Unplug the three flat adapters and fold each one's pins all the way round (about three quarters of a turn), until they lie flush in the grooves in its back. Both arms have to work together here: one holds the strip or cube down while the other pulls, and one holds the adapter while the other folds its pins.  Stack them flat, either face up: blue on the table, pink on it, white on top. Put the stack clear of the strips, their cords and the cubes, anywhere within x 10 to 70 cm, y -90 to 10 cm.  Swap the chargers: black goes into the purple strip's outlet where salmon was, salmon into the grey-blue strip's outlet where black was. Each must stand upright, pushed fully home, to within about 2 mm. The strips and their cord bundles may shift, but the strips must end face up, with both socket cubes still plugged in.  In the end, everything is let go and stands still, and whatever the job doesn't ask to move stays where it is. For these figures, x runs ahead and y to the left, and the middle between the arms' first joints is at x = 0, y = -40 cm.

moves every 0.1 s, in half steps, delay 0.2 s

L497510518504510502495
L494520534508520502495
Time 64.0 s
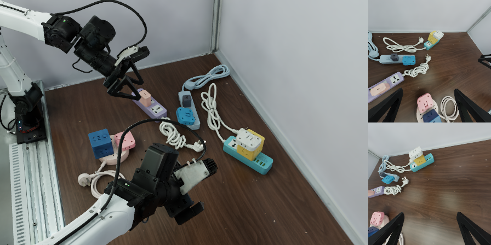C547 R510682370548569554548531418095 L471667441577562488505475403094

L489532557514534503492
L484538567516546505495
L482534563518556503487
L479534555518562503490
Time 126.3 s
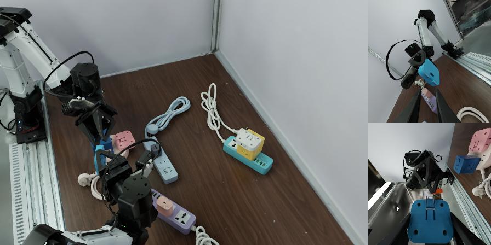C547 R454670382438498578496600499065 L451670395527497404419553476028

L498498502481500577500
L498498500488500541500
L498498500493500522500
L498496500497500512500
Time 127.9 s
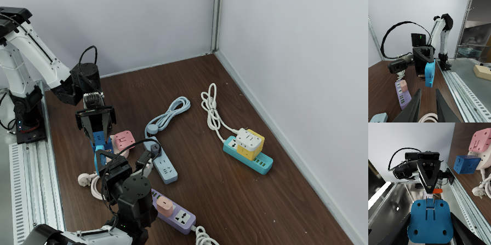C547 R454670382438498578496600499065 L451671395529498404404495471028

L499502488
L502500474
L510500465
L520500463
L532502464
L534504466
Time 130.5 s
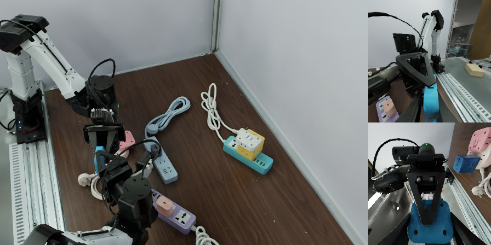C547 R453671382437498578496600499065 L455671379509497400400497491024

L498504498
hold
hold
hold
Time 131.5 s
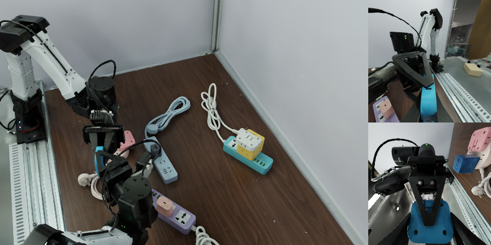C547 R453671382437498578496600499065 L455671379507498400400496493016

L504500502500498500485
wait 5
L502500502500498500514
L502500502500498500508
L502500502500498500507
R498504496
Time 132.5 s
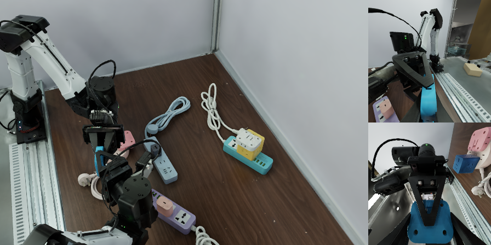C547 R454671382437498578496600499065 L455671379507498400400496493021

R496510494
R496510494
R498510494
R498510494 L501500510500496500500
R498510494 L499502520
R496510494 L497502524500494500500
R498508494 L496500528500494498500
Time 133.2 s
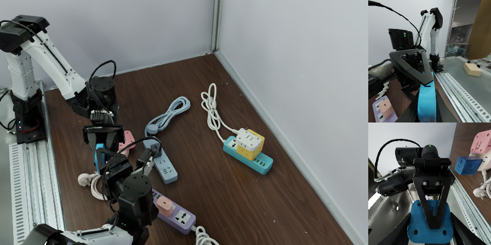C547 R454669383437498578497600500065 L455672379507498400400495493024

R498504496 L500492530498492496500
L500484530498494494500
L500482528498494492500
L497480522498496492500
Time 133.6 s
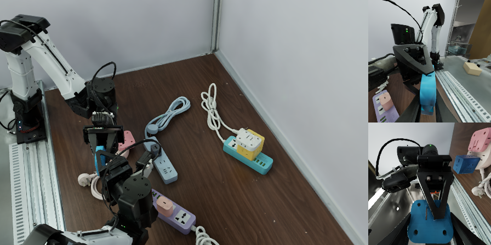C547 R454671382437498578496600499065 L454675381509500400401492491024

L495482516498496492500
L495482512498498494500
L497484512498498494500
L499484510498498494500
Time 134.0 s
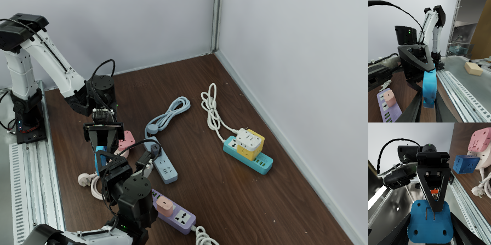C547 R454671382437498578496600499065 L454674383511500401401493489024

L499484510498498494500
L499484510498498494476
L498488506498500494476
L498494504498500496484
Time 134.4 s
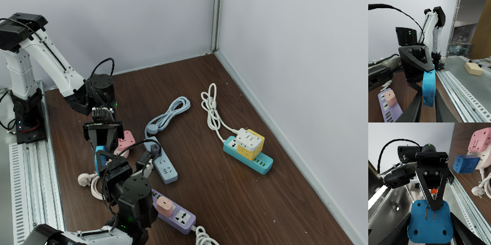C547 R454671382437498578496600499065 L454673384512499401401494488020

L498496504498500498484
L498496502498510498484
L500496502498520500490
L500496502498530500490
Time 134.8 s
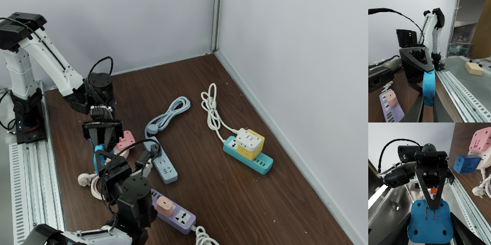C547 R453671382437498578496600500065 L454673384512499401401495488016

L500496502500538500490
L496496500500540500490
R496502494 L492496500500542502490
R488504493496492500490 L484498499500536502490
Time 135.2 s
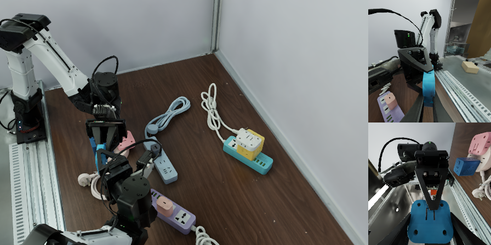C547 R455670383440498580497600500065 L455672385505498400400496495016

R488504493496492500490 L482498497498530500490
R488504493498492500490 L482498497498524500490
R492502493498492500490 L482498497498522500490
R492502494498494500490 L482496497498522500490
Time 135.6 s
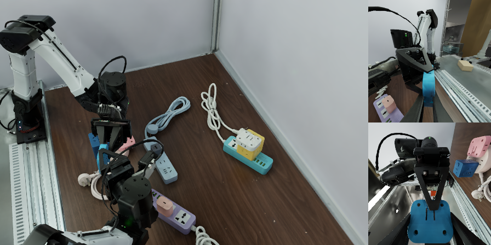C547 R455670383441498581497600500065 L457672385498498400400496502016

R492502494498494500490 L482496499500522500490
R490502495498492500490 L482496499500522500490
R492502494498494500490 L482496497500522500490
R492502494498494500490 L482496499498522500490
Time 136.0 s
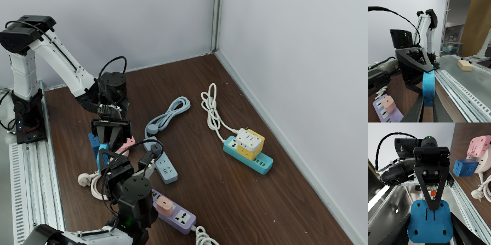C547 R455670383441498580497600500065 L457673385497498400400496503016

R494502494498494500490 L482496499498520500490
R496502496 L482496501498516500490
R496500496 L484496501500512500490
R496500498 L484494501500510500490
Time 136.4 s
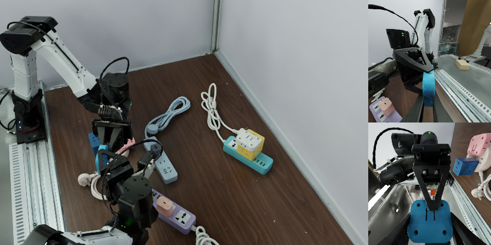C547 R455671383439498580496600499065 L456673384493498400400496507016

R496500498 L486494503500510500490
L486496503500508502490
L486496503500508502490
L486496503498508502490
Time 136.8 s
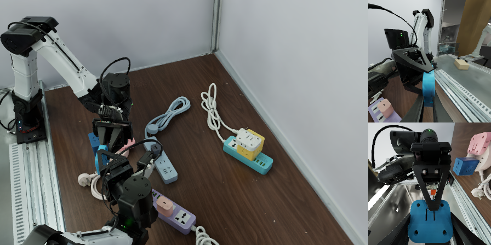C547 R455670383439498579496600499065 L456673384492498400400496509016

L486496503498508502490
L486496503498508500490
L486496503500508502490
L486496503500508502490
L486496503500506502490
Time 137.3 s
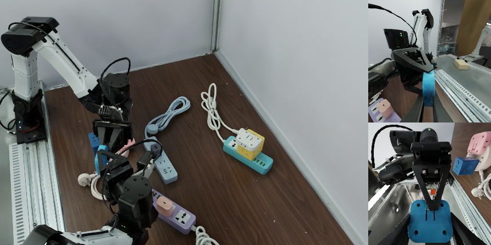C547 R454671383439498579496600499065 L456673384491498400400496509016

L486496503500506502514
L486496503500506502508
L486496503500506502507
R508496507502508500490
R517494515504514498490 L508498498500492502500
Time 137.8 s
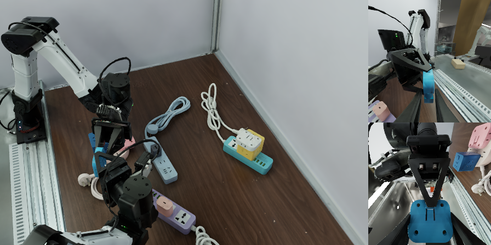C547 R452671381434499576496600498065 L454672385486497401401496514025

R517494515504514498490 L510498495500492502500
R517494513504514498490 L510498495500492500500
R515494513504512500490 L510498499500480500500
R511494509502508500490 L510498501500468500500
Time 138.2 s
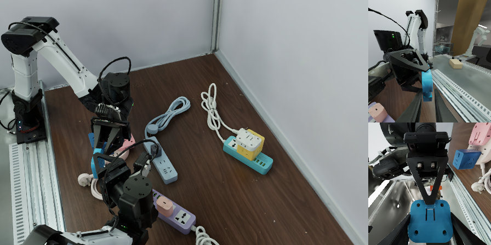C547 R452671381434499575496600497065 L453672385484497401401496516024

R506494506 L508500506500460500500
R502496502 L508504506500458502500
R502496502 L508508502500468502500
R500496500 L508512498502480502500
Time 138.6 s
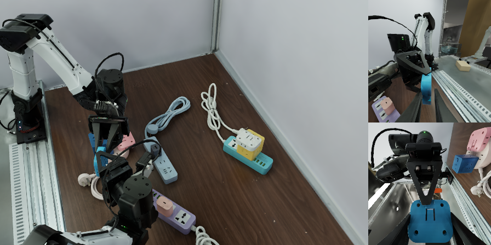C547 R454671382437499578496600498065 L455671386496497400400497504024

R498496500 L504514496502490502500
R498496500 L500518496502496504500
L496518496
L494518494
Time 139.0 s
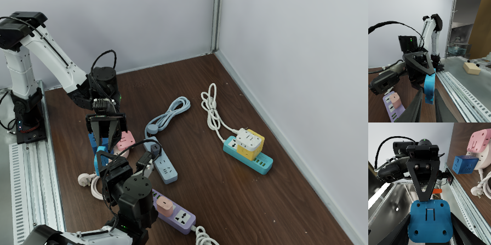C547 R454671382438499578497600499065 L456669387509497400400498491024

L494516494502500504476
L494512496502500504476
L498510498502500502484
L498510498502500502484
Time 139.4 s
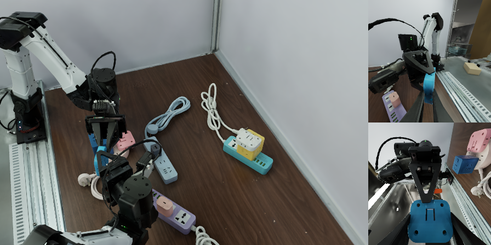C547 R454671382438499578496600498065 L456670387509497400400497491016

L498510498500510502484
L498510498502520502490
L498510500502530502490
L496508500502538502490
L492508498500542502490
R496498502 L490508501500542502490
R496498500 L490508501500534502490
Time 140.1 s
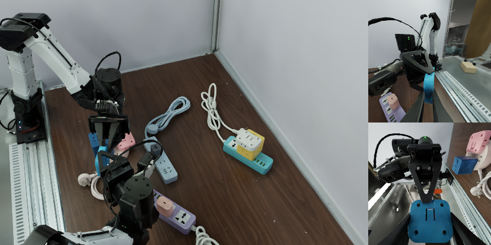C547 R455671382438499579496600498065 L456670386502497400400496498016

R496498500 L490508501500524502490
R496498500 L490508501502518502490
R496498500 L490508501502516502490
R496498500 L490508501502516502490
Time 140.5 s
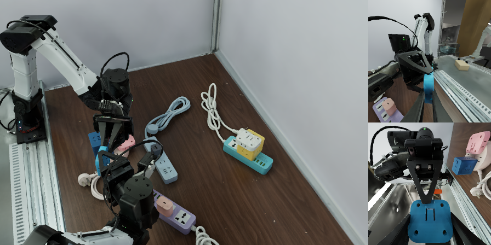C547 R455671382439499579496600498065 L457670386493497400400497507015

R496498500 L490508501500516502490
R496498500 L490508501500514502490
R496498500 L488508501500512504490
R496498500 L488508501500508504490
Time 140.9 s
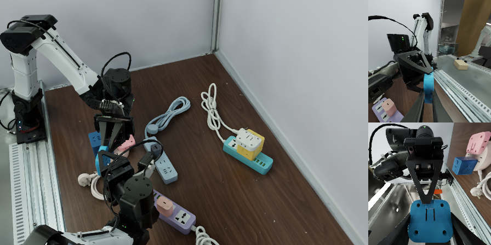C547 R455671382439499579496600498065 L457670386490497401401497510015

L488508501500506504490
L490508501502506504490
L492508500
L494506500
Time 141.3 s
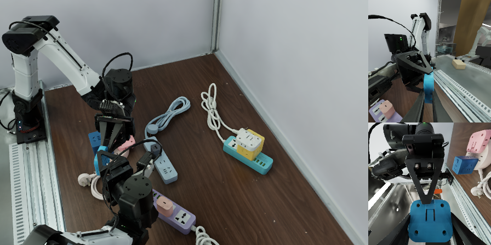C547 R454671382438499579496600498065 L457670386487497401401497513015

L496506500
R504498500 L496506500
R504498500 L496506500
R504498500 L496506500
